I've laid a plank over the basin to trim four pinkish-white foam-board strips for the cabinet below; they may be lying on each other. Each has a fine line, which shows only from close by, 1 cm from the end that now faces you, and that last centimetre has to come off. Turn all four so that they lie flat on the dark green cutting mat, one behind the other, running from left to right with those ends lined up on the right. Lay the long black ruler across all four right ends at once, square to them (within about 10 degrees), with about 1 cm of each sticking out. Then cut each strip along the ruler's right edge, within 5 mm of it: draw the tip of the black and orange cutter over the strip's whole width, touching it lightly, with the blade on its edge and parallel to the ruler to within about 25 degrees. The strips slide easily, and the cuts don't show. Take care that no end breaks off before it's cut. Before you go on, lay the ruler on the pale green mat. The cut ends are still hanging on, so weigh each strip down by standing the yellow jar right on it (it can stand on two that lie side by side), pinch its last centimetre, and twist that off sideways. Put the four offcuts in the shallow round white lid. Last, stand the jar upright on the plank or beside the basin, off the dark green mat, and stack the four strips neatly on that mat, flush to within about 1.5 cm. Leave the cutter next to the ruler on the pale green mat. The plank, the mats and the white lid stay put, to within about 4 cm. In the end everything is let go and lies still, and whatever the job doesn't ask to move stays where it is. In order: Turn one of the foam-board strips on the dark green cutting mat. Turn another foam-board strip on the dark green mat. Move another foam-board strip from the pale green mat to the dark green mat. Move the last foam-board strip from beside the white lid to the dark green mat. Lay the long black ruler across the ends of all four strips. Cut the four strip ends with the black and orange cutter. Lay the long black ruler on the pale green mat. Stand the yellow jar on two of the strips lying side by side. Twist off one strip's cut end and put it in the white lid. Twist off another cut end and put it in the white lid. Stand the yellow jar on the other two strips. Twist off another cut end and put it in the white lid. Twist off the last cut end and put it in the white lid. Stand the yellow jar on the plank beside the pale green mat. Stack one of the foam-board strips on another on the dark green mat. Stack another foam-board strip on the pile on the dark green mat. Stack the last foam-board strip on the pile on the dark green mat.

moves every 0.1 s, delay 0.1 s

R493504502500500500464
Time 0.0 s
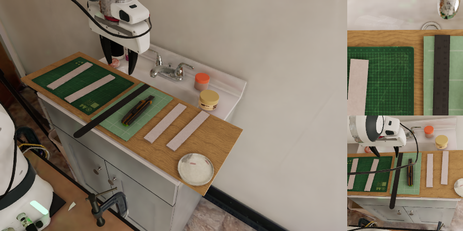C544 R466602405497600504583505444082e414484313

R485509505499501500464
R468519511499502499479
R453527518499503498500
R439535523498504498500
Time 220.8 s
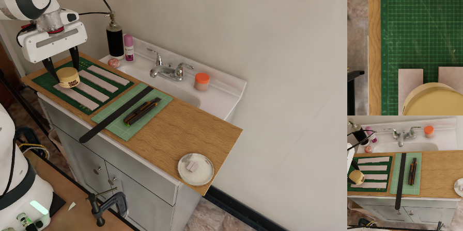C544 R417619413503600498556500583068e406484321

R497509503502499503490
R497508505502499503490
R496508505502499503490
R496507506501499503490
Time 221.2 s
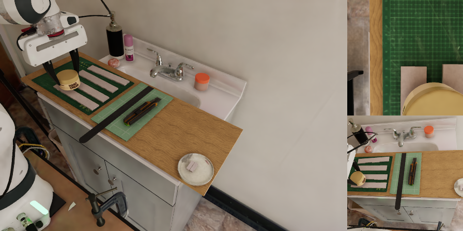C544 R417621412503600499556499583069e406484321

R496507506501499503490
R496506507501499503490
R496506507501499503490
R496506507501499503490
R497506507501499503490
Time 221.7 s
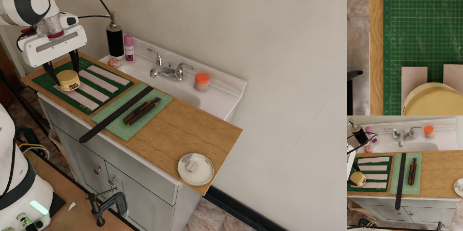C544 R417621412503600500556499583069e406484321

R497505505500499503490
R498504504500499503490
R499502504
R500499504
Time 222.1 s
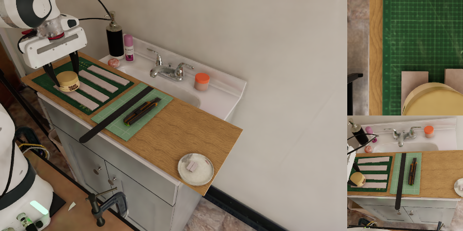C544 R416623413501600500555500583069e408485323

R500498503
R499498502
R499498501
hold
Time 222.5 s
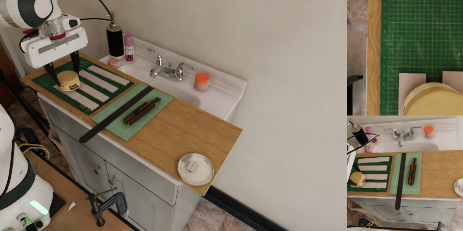C544 R416623414500600500555500584069e408485323

hold
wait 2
R500500499499500500515
R500500499499500500515
R500500499499500500510
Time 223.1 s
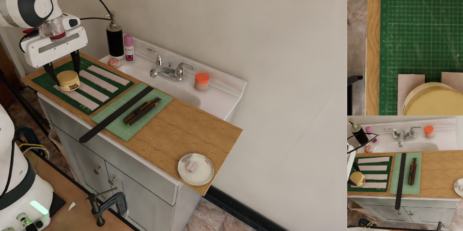C544 R416623414500600501555500584081e408485323

R500500498
R500500498
hold
R500492499
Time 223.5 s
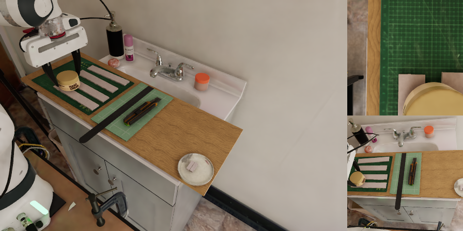C544 R416623414500600500555500584082e408485323

R501483499
R511471495
R523461489
R548467477502500498500
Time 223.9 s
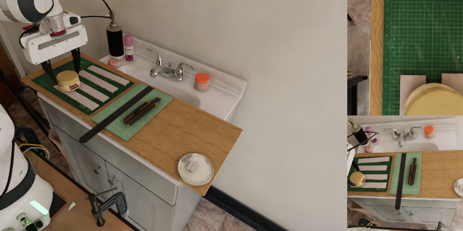C544 R417619414497600497555504584082e407484321

R565476467503501497500
R576488458503501497460
R580497452502501497460
R573505455502501497474
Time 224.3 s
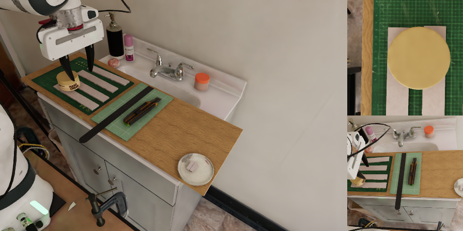C544 R437614406497600498555503584047e406484314

R565509461502500497493
R546515472502500496500
R530519481501499495500
R516520489500499495500
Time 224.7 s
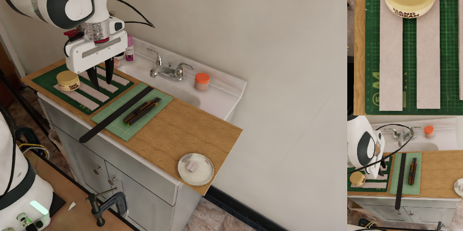C544 R452616398496600500556503583041e407484313

R508520494500498496500
R506517496500499496500
R506514497500499496500
R506510497500499496500
